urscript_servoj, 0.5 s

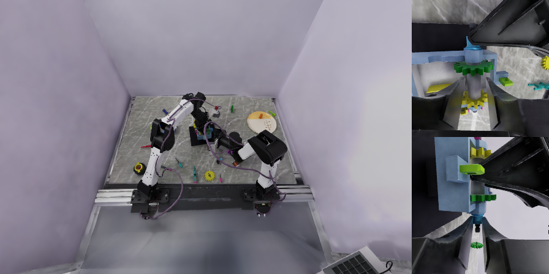R joints 31 107 29 66 -18 -84, 371 -56 97, 64 75 -19, 24 4 97, 15. L joints -31 136 129 -73 33 45, 373 5 100, -16 -53 -83, -96 -13 26, 36. Camera -196 22 937, 53 -3 -85, -2 -100 2
servoj([0.5455, 1.8669, 0.5022, 1.1589, -0.3082, -1.4704]) # right
rq_move(209) # right
servoj([-0.5376, 2.3764, 2.2467, -1.2813, 0.5673, 0.7861]) # left
rq_move(150) # left

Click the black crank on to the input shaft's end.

servoj([0.5370, 1.8536, 0.4950, 1.1564, -0.2698, -1.4623]) # right
rq_move(160) # right
servoj([-0.5341, 2.3778, 2.2490, -1.2794, 0.5672, 0.7855]) # left
rq_move(147) # left
